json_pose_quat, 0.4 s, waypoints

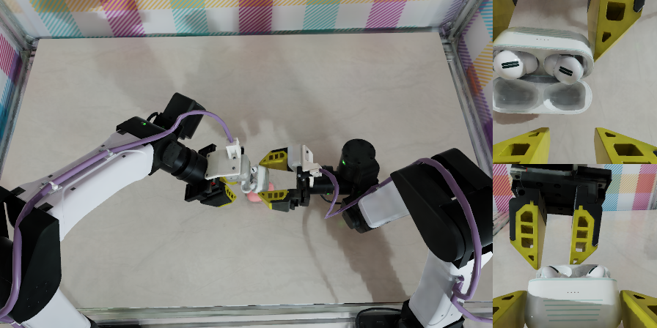R 288 -39 106, 8 99 -7, 100 -9 -1, 60. L 274 27 97, -13 -65 -75, -99 7 11, 29. Camera -6 2 812, 42 -1 -91, -3 -100 -1
{"right": {"position": [0.288, -0.039, 0.106], "rotation": [0.463, -0.542, -0.493, -0.499], "gripper": 0.060}, "left": {"position": [0.274, 0.027, 0.097], "rotation": [0.288, 0.652, -0.672, 0.201], "gripper": 0.029}}

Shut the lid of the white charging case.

{"right": {"position": [0.288, -0.039, 0.107], "rotation": [0.462, -0.541, -0.494, -0.500], "gripper": 0.019}, "left": {"position": [0.292, 0.033, 0.088], "rotation": [0.371, 0.593, -0.635, 0.328], "gripper": 0.028}}
